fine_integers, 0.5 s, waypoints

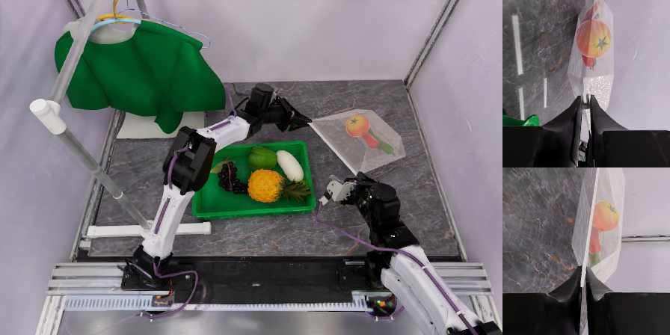R 265 -273 124, 92 21 -34, 39 -31 87, 4. L 471 -139 118, 35 -85 -39, 21 -34 92, 7. Camera -178 10 942, 50 3 -87, 1 -100 -3
26458,-27287,12381,16952,14197,13838,409,47075,-13876,11763,19296,4481,2131,734

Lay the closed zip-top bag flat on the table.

26538,-27363,12430,16981,14093,13831,0,47635,-13847,12315,19144,4538,2381,0
